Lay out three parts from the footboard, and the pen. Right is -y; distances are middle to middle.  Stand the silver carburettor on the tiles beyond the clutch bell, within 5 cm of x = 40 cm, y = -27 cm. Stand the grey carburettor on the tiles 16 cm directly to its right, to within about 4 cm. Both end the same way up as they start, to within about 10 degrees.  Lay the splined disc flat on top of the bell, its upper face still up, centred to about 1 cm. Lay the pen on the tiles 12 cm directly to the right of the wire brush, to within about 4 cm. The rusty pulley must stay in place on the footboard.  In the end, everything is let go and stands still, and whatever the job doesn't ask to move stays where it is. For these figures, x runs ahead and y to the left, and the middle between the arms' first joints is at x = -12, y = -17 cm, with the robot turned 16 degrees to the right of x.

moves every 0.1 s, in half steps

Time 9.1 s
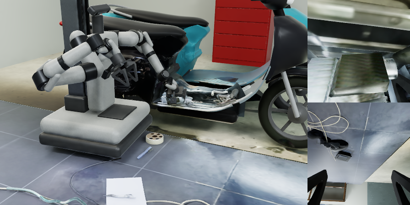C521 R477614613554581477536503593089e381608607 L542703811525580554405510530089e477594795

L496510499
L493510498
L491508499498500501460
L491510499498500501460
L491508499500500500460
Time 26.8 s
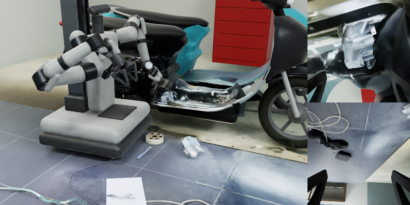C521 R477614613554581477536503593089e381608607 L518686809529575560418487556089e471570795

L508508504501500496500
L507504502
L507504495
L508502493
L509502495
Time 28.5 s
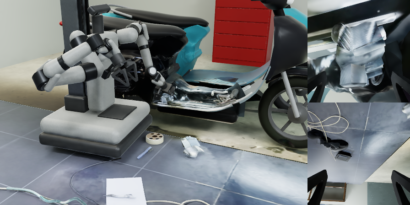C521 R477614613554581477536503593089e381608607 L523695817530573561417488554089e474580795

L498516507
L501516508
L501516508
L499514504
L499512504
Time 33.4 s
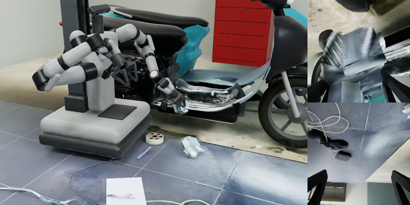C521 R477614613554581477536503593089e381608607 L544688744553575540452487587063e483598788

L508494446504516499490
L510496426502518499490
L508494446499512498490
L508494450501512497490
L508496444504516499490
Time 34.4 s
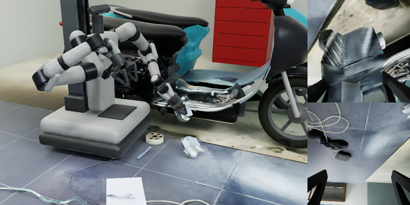C521 R477614613554581477536503593089e381608607 L546690715561575526477485596063e488609779

L507492442499514498490
L507492449499512498490
L508496440501516497490
L506494423501520497490
L506490440499514498490e519502470
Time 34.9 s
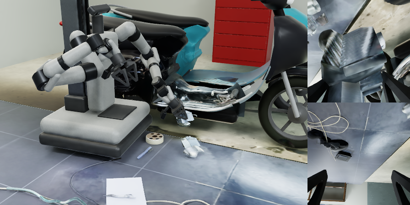C521 R477614613554581477536503593089e381608607 L546690699564575518491484598063e491614771

L508490446499514498490e519500470
L511492436499516498490
L510494422499520498490
L508488440499514496490
L511486443499512496490
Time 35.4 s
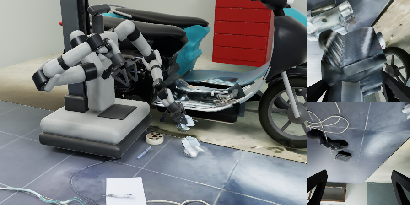C521 R477614613554581477536503593089e381608607 L546691685565576510504484599063e495617763

L513492436501516496490
L512492421499520496490
L510484439497514497490
L511484443499512496490
L516488437501516496490
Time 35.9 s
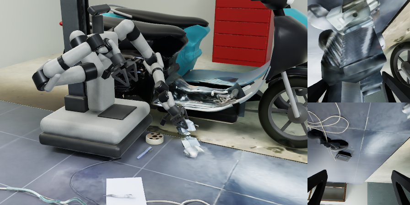C521 R477614613554581477536503593089e381608607 L546692672565576502516483597063e497619755

L514488421499520496490
L510484439497512497490
L513484440497512497490
L513492436501518497490
L512492421499520496490
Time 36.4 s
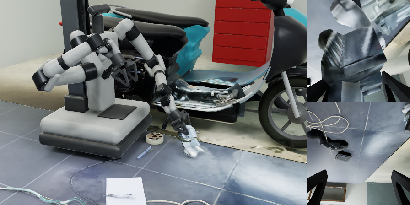C521 R477614613554581477536503593089e381608607 L547694656564576492532482593063e499621742

L511486441497514497490
L509492442497514497490
L514506438501516496490
L511510430499518498490
L507518430497516499490
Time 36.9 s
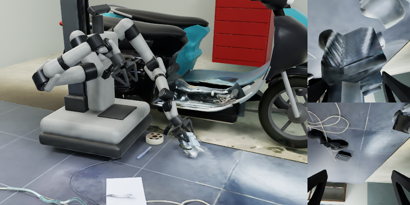C521 R477614613554581477536503593089e381608607 L548698643563576484544482588063e499622731

L508528433497514497490
L504532447497510497490
L499534462497508499490
L503528467497506499490e489488446
L506522470497506497490e491482446
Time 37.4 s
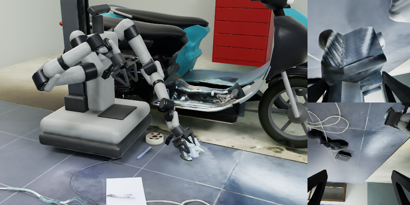C521 R477614613554581477536503593089e381608607 L549708633561577479551483584063e495623716

L505512473497506497490
L503506478497504497490
L500506483
L505508490e493484469
L506504494e493480469
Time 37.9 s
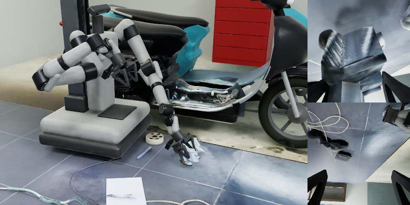C521 R477614613554581477536503593089e381608607 L548714631560576477553483583063e493621708

L505498490
L507494485496502495490
L505498485
L505502492e488486466
L504498492e491486474
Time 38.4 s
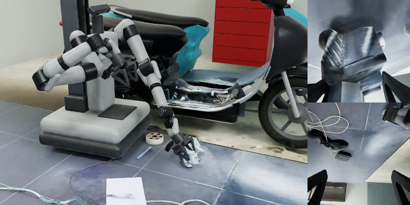C521 R477614613554581477536503593089e381608607 L549717631560576477553483583063e490619702

L505488490
L505484485
L509486488
L507488491
L507488491
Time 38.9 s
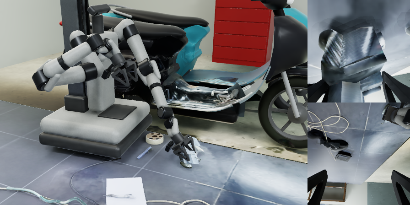C521 R477614613554581477536503593089e381608607 L548717631561576476554483583063e490618700

L506490494
L506494498
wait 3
L498502501
L496508501
L495512504
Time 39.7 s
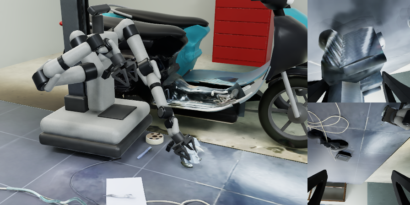C521 R477614613554581477536503593089e381608607 L549716630562575475554483583063e490618700

L492516507
L494512506501500502529e493496486
L499506503501500502529e493492486
L497500499500500500525
L492506503501500502506
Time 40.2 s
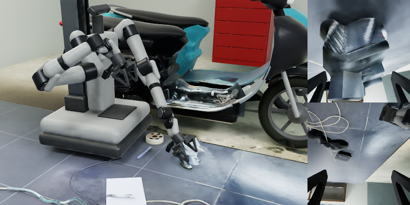C521 R477614613554581477536503593089e381608607 L549716629562574475554483583089e489617698

L495512510
L498512513
L498512511
L490478502497500499500
L473480514501500502500
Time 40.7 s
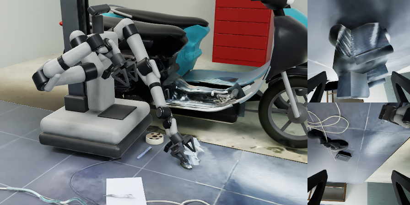C521 R477614613554581477536503593089e381608607 L545715628560575474554485583089e490616701

L468456529e554480591
L471440542505496496500
L467430544
L468414535
L468402529
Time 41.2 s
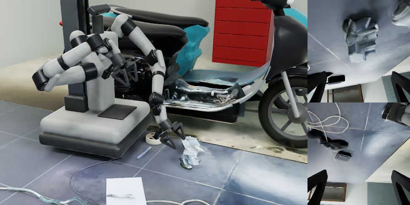C521 R477614613554581477536503593089e381608607 L533701634560576475554484583089e501609719

L490436520
L509478512
L511504513
L505504507
L504502505
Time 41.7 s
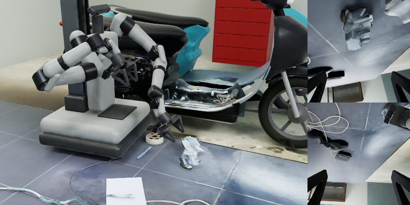C521 R477614613554581477536503593089e381608607 L532692635562575475554483583089e504603723

L504502505
L503502503
L501502504
hold
hold
hold
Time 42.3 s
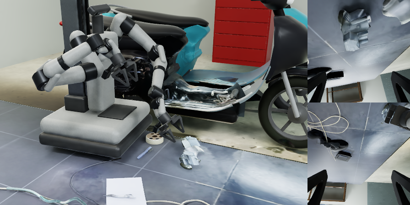C521 R477614613554581477536503593089e381608607 L533692636562575476553483583089e504603723

hold
L497502499499500503500e501500502
L494506500498498507500e501502502
L485510501497494514500e500506506
L478514499495492521500e499512509
L471516498492490526500e500516511
L461518497490486531500e498518513
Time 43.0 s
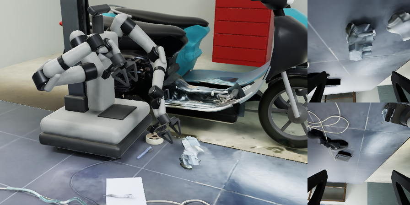C521 R477614613554581477536503593089e381608607 L528696637552583478548493587089e503606725

L453522498488484538500e497522516
L449520493486482543500e496526518
L445516490485480546500e494528519
L438510488482478551500e493530522
L434504483480476556500e492532524
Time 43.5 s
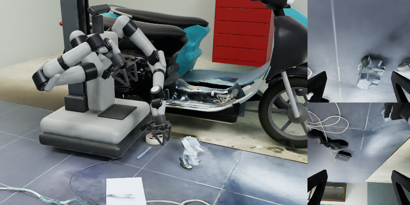C521 R477614613554581477536503593089e381608607 L513700636519594473527521594089e502613730

L441494479478472557500e491534527
L442484476474470558500e487538528
L447474472473470561500e486538531
L458464473471468561500e484538531
L473452472467466561500e481538535
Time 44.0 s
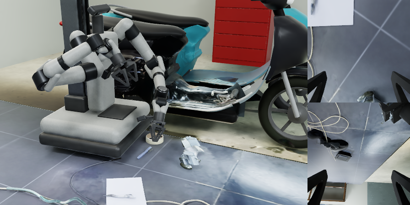C521 R477614613554581477536503593089e381608607 L500694629480585452482545587089e498622737

L484442474465464562500e477540536
L503438480465462562500e475540537
L521432486464460560500e473538537
L538428495462456558500e469536539
L555426506461456557500e467534539
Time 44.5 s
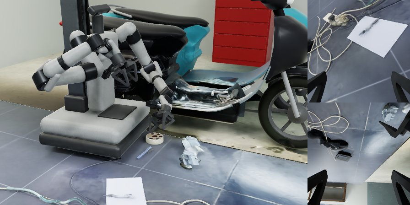C521 R477614613554581477536503593089e381608607 L504676625466547419429544555089e492631747

L571430519462456554500e466534540
L586434533461454550500e464532541
L596438548462452548500e462528541
L602448565464452547500e460526542
L608454580465452544500e459524540
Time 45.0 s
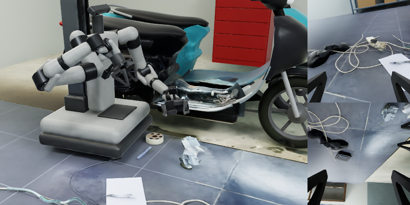C521 R477614613554581477536503593089e381608607 L525661634488509401403519513089e484638755

L608464593464452543500e457522539
L604472605466452540500e459518538
L598480613469454537500e459514538
L593486622470454534500e458512536
L584490627471456532500e459510534
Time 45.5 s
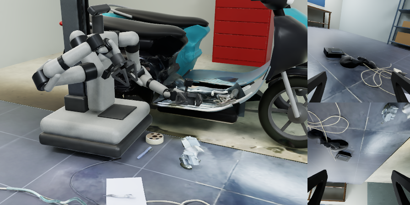C521 R477614613554581477536503593089e381608607 L553653664535481408408477470089e473642766

L574498629472460529500e459508534
L566502629476462528500e462504531
L556504626477462525500e464502530
L545506620478466523500e465500527
L537508614480468522500e468500524
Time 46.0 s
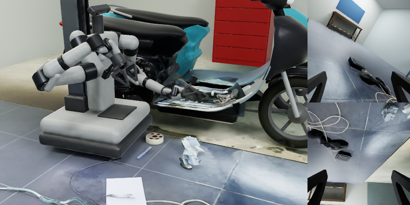C521 R477614613554581477536503593089e381608607 L568653695567475430430448452089e463643773

L532506607481470519500e470498523
L524506597483474517500e473496520
L519508589484476514500e477496519
L516506579488480513500e478496516
L512504568489482510500e482496515
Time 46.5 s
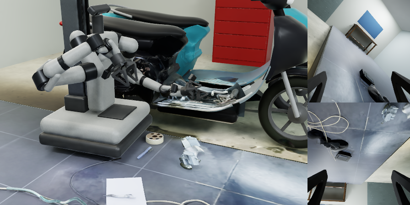C521 R477614613554581477536503593089e381608607 L573655715581476447447432449089e458643777

L508502559490484508500e485496512
L505502545494488506500e486498509
L507498536496490506500e492498507
L506496521497494503500e496498506
L504496511e499498503
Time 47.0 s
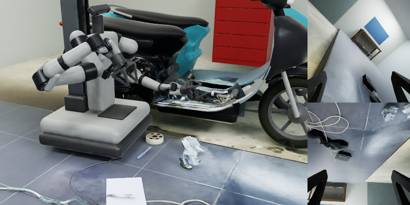C521 R477614613554581477536503593089e381608607 L574656724587479455456426449089e455642779

L503496509
L503496509
L503496508
L505494507
L504494505
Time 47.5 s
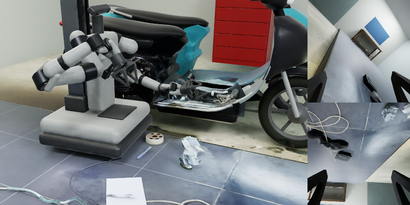C521 R477614613554581477536503593089e381608607 L574656725587479455456426449089e455642779

L503496503
hold
L507514525489490506493
L512532547479482514493
L515544558473478520489
L512548557474478522493
